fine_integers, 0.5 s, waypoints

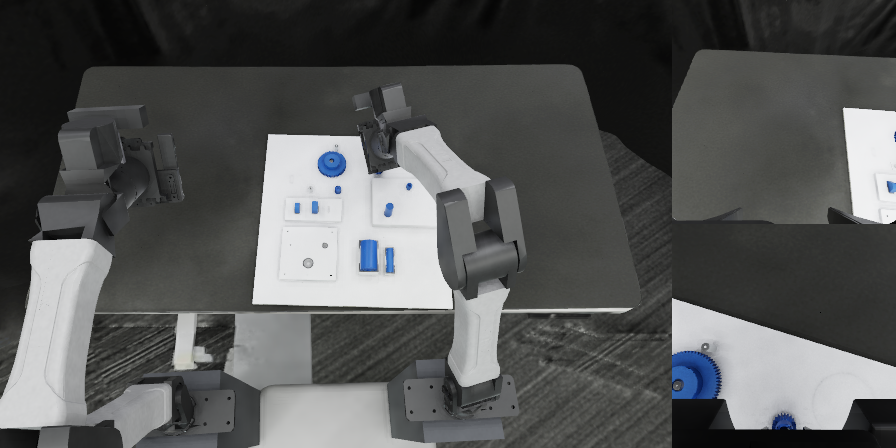R 464 -146 30, 48 10 -87, 22 -97 1, 30. L 339 249 225, 74 0 -67, 1 -100 1, 74. Camera -39 -22 909, 39 -2 -92, -5 -100 1
46362,-14635,3032,-29729,-3394,-7876,2986,33936,24901,22480,28679,185,12711,7350

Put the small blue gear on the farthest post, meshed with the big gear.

46590,-14455,3142,-29649,-3419,-8022,3030,33936,24908,22475,28692,192,12695,7350
